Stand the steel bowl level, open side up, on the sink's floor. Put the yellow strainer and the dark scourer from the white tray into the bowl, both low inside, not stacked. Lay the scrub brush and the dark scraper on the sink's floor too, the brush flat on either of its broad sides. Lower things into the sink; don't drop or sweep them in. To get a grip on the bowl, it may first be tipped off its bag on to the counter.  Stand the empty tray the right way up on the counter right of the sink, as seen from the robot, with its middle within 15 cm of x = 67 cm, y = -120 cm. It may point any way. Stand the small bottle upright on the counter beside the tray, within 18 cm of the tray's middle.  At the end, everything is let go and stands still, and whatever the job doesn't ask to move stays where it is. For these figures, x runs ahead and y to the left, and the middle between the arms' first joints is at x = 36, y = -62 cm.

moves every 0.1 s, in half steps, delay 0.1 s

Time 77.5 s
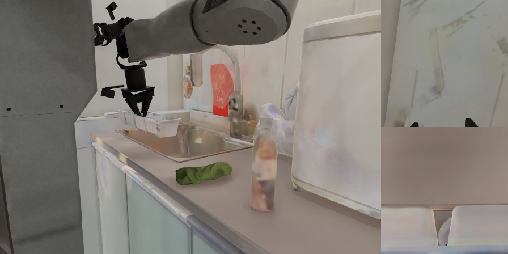C511 R465534450510599507443500582003e527478362 L445446549568470567566484426030e329531483

R513498473500504500498
R510500470
R511494476
R512496477
R511496483e491504470
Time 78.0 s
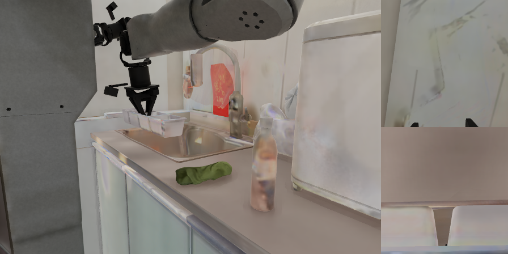C511 R468533443510599506444500583003e526477352 L445446549568470567566484426030e329531483

R507496485e490506475
R505498484
R505500482
R506498487
R504498491
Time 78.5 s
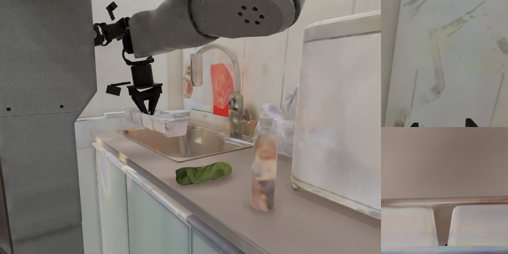C511 R471532441510599507444500583003e524477346 L445446549568470567566484426030e329531483

R499498497
hold
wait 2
R507500478
R516500458
R530500436
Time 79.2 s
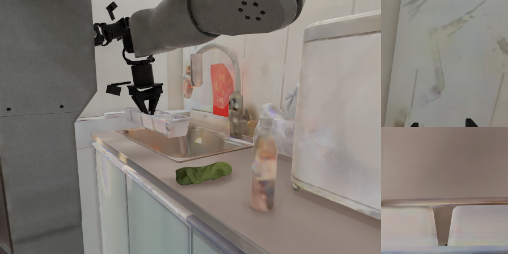C511 R472531437510599509443498582003e523475340 L445446549568470567566484426030e329531483

R533500426
R524500449e470492425
R525500447e464492424
R522504440
R514502452
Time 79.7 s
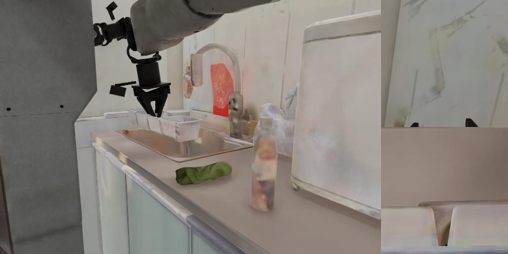C511 R477531426510599509443499582003e517470323 L445446549568470567566484426030e329531483

R527502444497504498498
R527500444
R529498430
R542500417495504497498e435448405
R536502423e432446410
